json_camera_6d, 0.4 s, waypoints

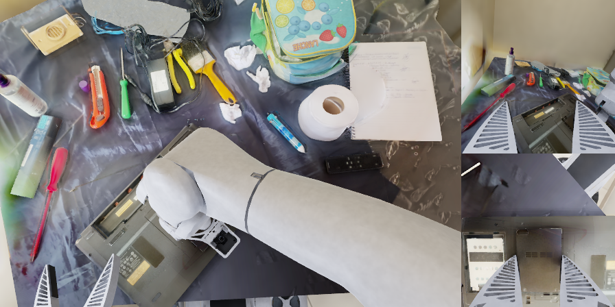R -77 139 713, -6 26 96, -65 72 -23, 81. L -256 194 566, -4 -80 60, 96 -21 -21, 118. Camera 781, 4 -28 -96
{"right": {"position": [-0.077, 0.139, 0.713], "rotation": [0.754, 0.644, -0.128, -0.654, 0.720, -0.233], "gripper": 0.081}, "left": {"position": [-0.256, 0.194, 0.566], "rotation": [-0.291, -0.562, -0.775, 0.956, -0.208, -0.208], "gripper": 0.118}}

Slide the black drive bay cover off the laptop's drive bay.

{"right": {"position": [-0.077, 0.139, 0.713], "rotation": [0.747, 0.651, -0.134, -0.662, 0.711, -0.237], "gripper": 0.096}, "left": {"position": [-0.256, 0.194, 0.566], "rotation": [-0.291, -0.562, -0.775, 0.956, -0.208, -0.208], "gripper": 0.118}}
